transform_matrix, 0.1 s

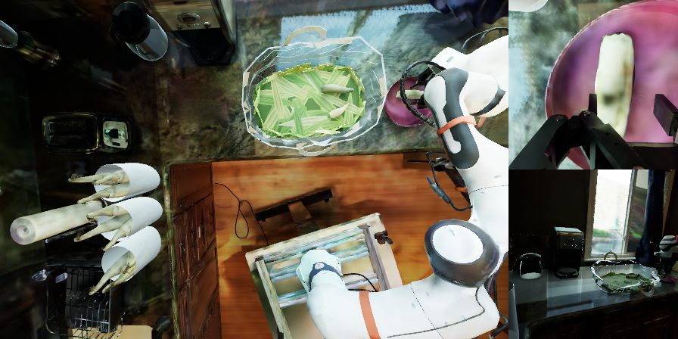R 535 -541 214, -2 4 -100, -95 31 3, 56. Camera 490 51 1066, -4 9 -100, -31 -95 -7
matrix: -0.309 -0.951 -0.018 0.535 -0.951 0.308 0.037 -0.541 -0.030 0.029 -0.999 0.214; gripper: 0.056

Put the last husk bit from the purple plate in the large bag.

matrix: -0.330 -0.944 -0.003 0.542 -0.944 0.330 0.004 -0.547 -0.003 0.004 -1.000 0.201
